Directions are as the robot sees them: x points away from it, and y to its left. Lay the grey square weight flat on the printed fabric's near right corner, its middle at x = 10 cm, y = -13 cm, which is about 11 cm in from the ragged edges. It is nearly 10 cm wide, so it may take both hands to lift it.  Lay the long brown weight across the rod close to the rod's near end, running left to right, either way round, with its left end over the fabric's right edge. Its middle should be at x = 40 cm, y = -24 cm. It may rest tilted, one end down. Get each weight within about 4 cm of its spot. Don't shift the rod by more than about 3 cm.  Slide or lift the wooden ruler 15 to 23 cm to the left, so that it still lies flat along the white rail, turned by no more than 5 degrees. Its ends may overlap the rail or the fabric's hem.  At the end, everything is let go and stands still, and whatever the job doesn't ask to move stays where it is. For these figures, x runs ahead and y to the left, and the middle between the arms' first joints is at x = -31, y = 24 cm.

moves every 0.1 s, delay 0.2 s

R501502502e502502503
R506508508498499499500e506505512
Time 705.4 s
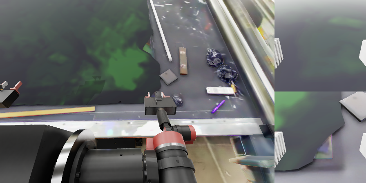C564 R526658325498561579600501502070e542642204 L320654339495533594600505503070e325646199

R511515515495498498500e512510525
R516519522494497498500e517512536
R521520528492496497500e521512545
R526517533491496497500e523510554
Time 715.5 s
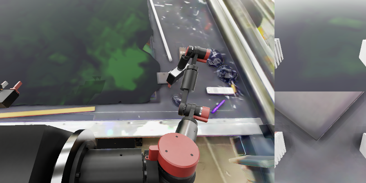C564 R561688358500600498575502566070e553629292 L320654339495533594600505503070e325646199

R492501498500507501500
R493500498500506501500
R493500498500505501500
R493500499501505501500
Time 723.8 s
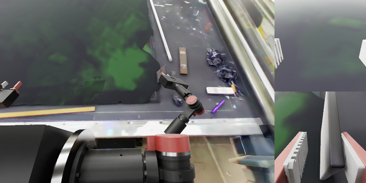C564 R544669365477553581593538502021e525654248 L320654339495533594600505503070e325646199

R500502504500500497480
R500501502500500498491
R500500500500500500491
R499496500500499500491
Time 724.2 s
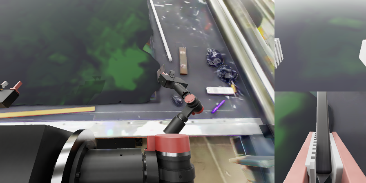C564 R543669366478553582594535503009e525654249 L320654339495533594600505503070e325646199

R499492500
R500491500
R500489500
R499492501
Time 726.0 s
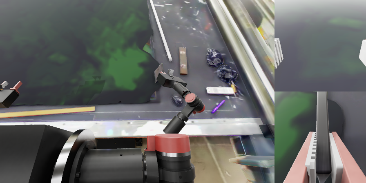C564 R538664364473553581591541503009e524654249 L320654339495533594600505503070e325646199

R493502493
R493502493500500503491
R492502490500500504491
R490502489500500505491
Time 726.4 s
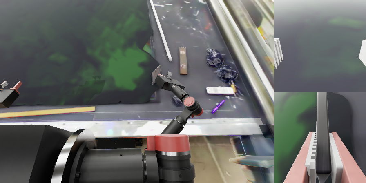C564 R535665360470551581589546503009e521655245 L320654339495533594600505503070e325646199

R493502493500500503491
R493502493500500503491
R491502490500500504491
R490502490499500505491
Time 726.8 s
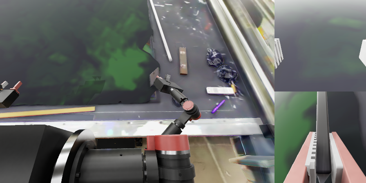C564 R532666356468550581586551503009e519655242 L320654339495533594600505503070e325646199

R494501493499500504491
R494501493500499503491
R491502490500500504491
R490502489500500505491
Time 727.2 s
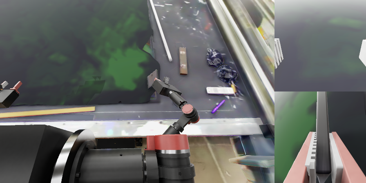C564 R529666352465548580583556503009e516654239 L320654339495533594600505503070e325646199

R493502493500500503491
R493502493500500503491
R491502491500500504491
R490502490500500505491
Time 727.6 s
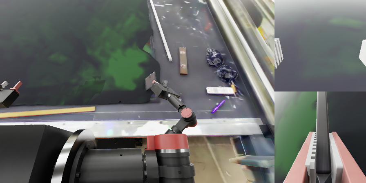C564 R526667349462546580580560503009e513654235 L320654339495533594600505503070e325646199

R493501493500499503491
R493502493500499503491
R491503490500500505491
R490503489500500505491
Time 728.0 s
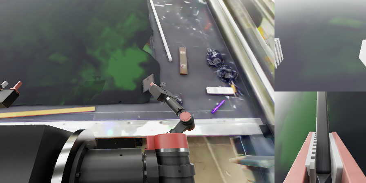C564 R523667345460544580576564503009e511653232 L320654339495533594600505503070e325646199

R493502493500500503491
R494505496500500503491
R493508496500500503491
R494510497
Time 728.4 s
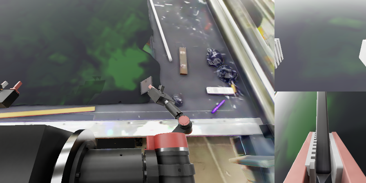C564 R520669342458542580573568503009e508652229 L320654339495533594600505503070e325646199

R496510499500500502491
R498506500500500502514
R499503499
R499503499
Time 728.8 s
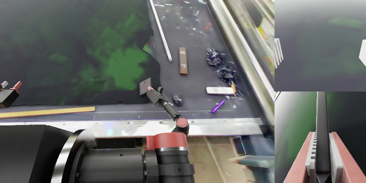C564 R519672341457540581570571502014e506652228 L320654339495533594600505503070e325646199

R500504499499499499495
R501505499499499499512
R502506499500499500514
R503506499500499500523
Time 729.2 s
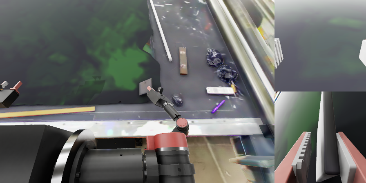C564 R519673341457541581570571501027e506652228 L320654339495533594600505503070e325646199

R504506499500500500515
R505507499499499500518
R505507499498497500511
R505506500498497499512
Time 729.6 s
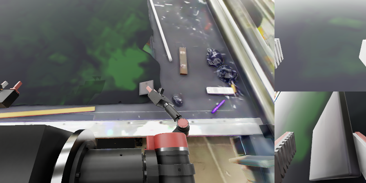C564 R521675341456541580570572502057e508652229 L320654339495533594600505503070e325646199

R506506500497497499508
R507504499
R508502499
R510502499
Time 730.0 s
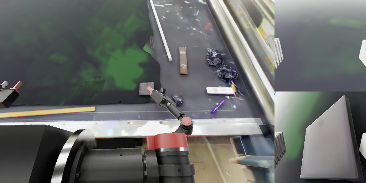C564 R524676342454543578570571502070e513653231 L320654339495533594600505503070e325646199

R511500499
R509496499500499498500
R508494499499499496500
R506492499498499494500
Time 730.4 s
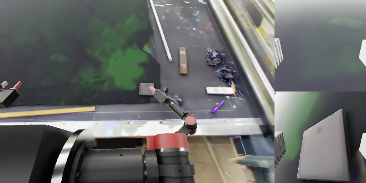C564 R528676342454543577571571503070e516654232 L320654339495533594600505503070e325646199

R504491499498499493500
R504491499499498492500
R504490499498498490500
R503490500497498489500
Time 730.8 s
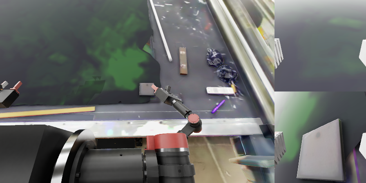C564 R531671342457548577577563503070e520654233 L320654339495533594600505503070e325646199

R503490500496497489500
R504491501495497488500
R505491503496498488500
R503496501498499493500
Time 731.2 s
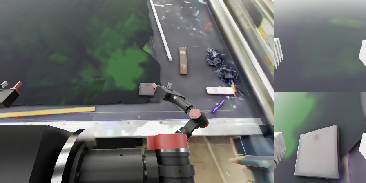C564 R532666343464559573587550503070e525654235 L320654339495533594600505503070e325646199

hold
R500502499
hold
R500502499
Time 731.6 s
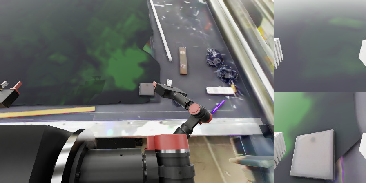C564 R533664343467561572590544504070e528654238 L320654339495533594600505503070e325646199

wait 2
R502502503e502500504
R507505511499500499500e507500512
R513509522498499497500e513499522
R520512531497499495500e517498532
R527513538496500493500e521495539
R534513542495500491500e524491544
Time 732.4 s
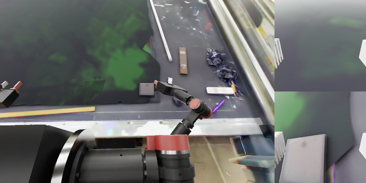C564 R538669351469565569591541503070e533653247 L320654339495533594600505503070e325646199

R540511543494500489500e526486547
R546508542493501488500e527482546
R551505538492502487500e527478544
R554502531492503487500e525476540
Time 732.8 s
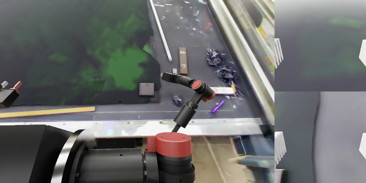C564 R554675370480576562597526499070e542648265 L320654339495533594600505503070e325646199

R554498524493503488500e523475534
R551496517493503490500e521475528
R544495511494503492500e517478522
R534494507496503494500e512483515
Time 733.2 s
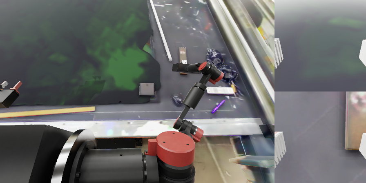C564 R576675382497585553599508493070e551638280 L320654339495533594600505503070e325646199

R520496503498502496500e507490508
R507498501e503497503
hold
hold
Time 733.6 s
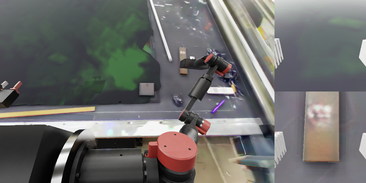C564 R585674384504586550600501491070e555633285 L320654339495533594600505503070e325646199

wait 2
R500506502
R500512504
R500511503500501500500
R500511503
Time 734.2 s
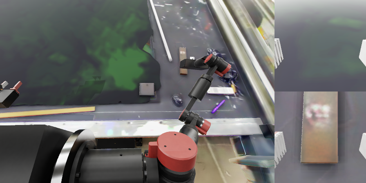C564 R586676385504586550600501490070e555633285 L320654339495533594600505503070e325646199

R500512504500501500500
R499511503
R499509502
R500509502
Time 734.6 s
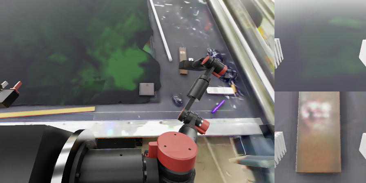C564 R586680386505586550599501489070e554633286 L320654339495533594600505503070e325646199

R500510502
R500510502
R500509502
R500508502
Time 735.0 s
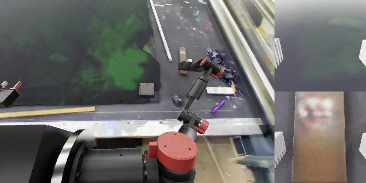C564 R586685387505586550599501489070e554634286 L320654339495533594600505503070e325646199

R500505501500501500460
R500501500500501500460
R500500500500500500460
R500500500500500500460
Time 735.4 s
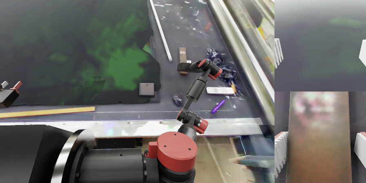C564 R585687388505586550599501489052e553634286 L320654339495533594600505503070e325646199

R500500500500500500460
R500500500500500500460
R498497496
R496495493500502500490
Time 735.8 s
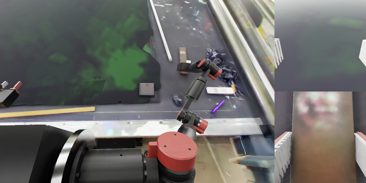C564 R585687388505586550599501489052e553634285 L320654339495533594600505503070e325646199

R494498490
R493500489500502500490
R494500490500503500490
R494500490
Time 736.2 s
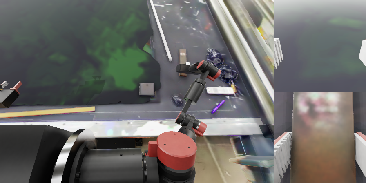C564 R583687383507587549599501485052e552637282 L320654339495533594600505503070e325646199

R494500489500502500490
R494501489
R496500494
R497502496500501500490
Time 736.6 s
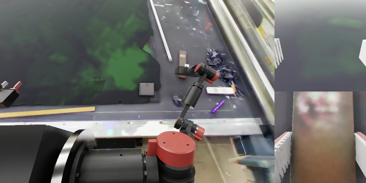C564 R581687378508587549598500482052e550640278 L320654339495533594600505503070e325646199

R497504494500502500490
R497504494
R498502497500501500518
R499500499500501500518
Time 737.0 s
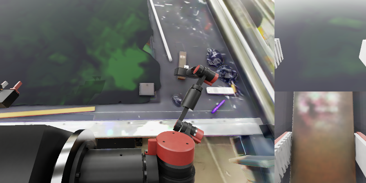C564 R580687377509586549598500481052e550642276 L320654339495533594600505503070e325646199

R499500500500500500515
R500501500
hold
hold
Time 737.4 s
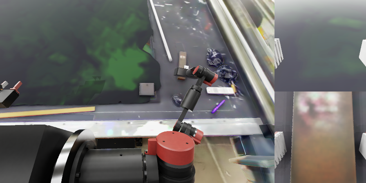C564 R580687376510586550598500480069e550642275 L320654339495533594600505503070e325646199

hold
R499495499
R499491498
R500489498
R500488498
R500488497
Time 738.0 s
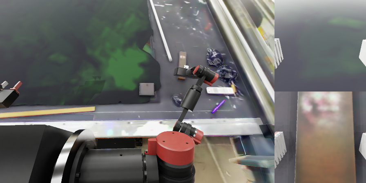C564 R579685375510587549598500480069e550642275 L320654339495533594600505503070e325646199

R500487498
R500493499
hold
hold
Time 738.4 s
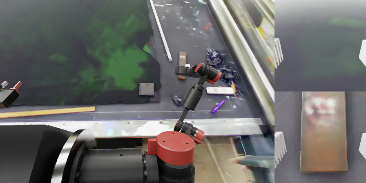C564 R579680375510586549598500480069e550641276 L320654339495533594600505503070e325646199

hold
R501501506498500501500
R503502511497500501500
R504501513498500500500
R503502513497500500500
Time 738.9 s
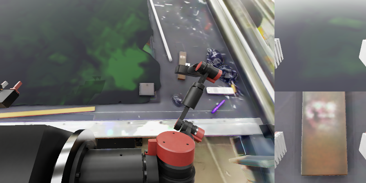C564 R580681377509588547598501480069e551639279 L320654339495533594600505503070e325646199

R503503513497500501500
R504502514498500501500
R503501509
R502501509498500500500
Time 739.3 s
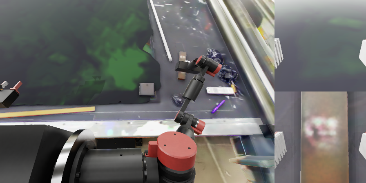C564 R581682382508590543598501480069e551635286 L320654339495533594600505503070e325646199

R503502511497500501500
R503502513497500501500
R503501509
R502501509498500500500
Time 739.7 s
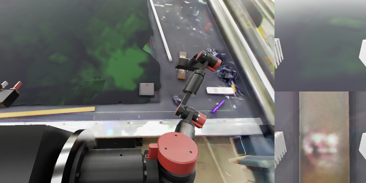C564 R582683387507592540598501479069e551630292 L320654339495533594600505503070e325646199

R503503511497500501500
R503502513497499501500
R503501509
R503501508
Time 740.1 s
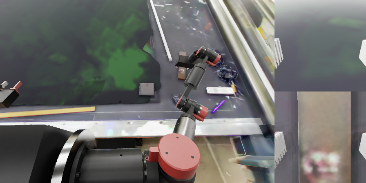C564 R583684391506593536598501480069e552624298 L320654339495533594600505503070e325646199

R503504510
R502506510
R502505510
R503505509
